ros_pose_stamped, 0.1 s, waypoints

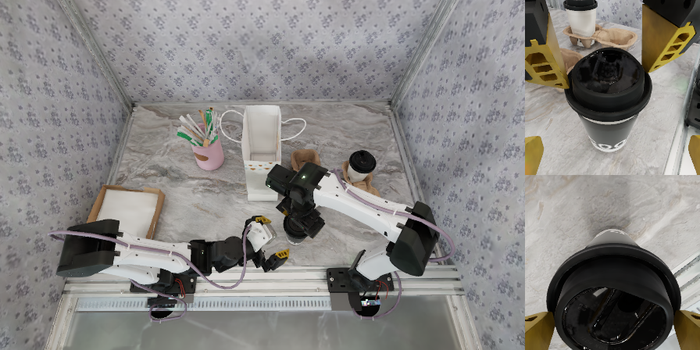R 140 -111 143, -2 -2 -100, -70 -72 3, 77. L 96 -45 138, 45 -83 -33, -87 -49 5, 93. Camera -166 -11 952, 50 1 -87, 0 -100 -1
right_pose: {position: {x: 0.1401, y: -0.1113, z: 0.1429}, orientation: {x: 0.927, y: -0.375, z: -0.007, w: 0.013}}
right_gripper: {position: 0.0773}
left_pose: {position: {x: 0.0961, y: -0.0448, z: 0.1382}, orientation: {x: 0.710, y: -0.399, z: 0.491, w: 0.309}}
left_gripper: {position: 0.0926}

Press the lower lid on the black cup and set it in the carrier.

right_pose: {position: {x: 0.1617, y: -0.1626, z: 0.1863}, orientation: {x: 0.930, y: -0.367, z: -0.003, w: 0.002}}
right_gripper: {position: 0.0724}
left_pose: {position: {x: 0.0926, y: -0.0220, z: 0.1169}, orientation: {x: 0.748, y: -0.425, z: 0.446, w: 0.247}}
left_gripper: {position: 0.0928}
